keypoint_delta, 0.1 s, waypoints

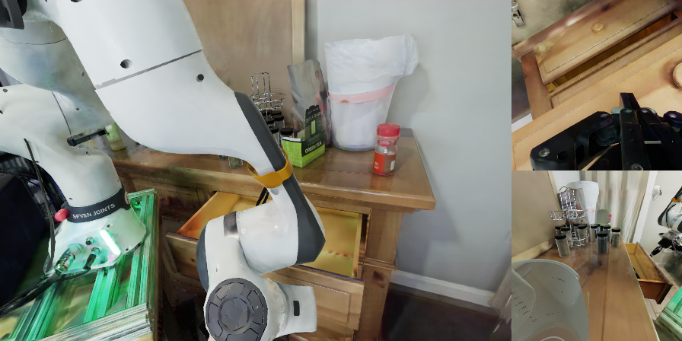R -12 531 368, 10 80 59, -67 -39 64, 0. Camera 352, -5 45 89, 99 10 0

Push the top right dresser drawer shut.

R529515550500499502499498501
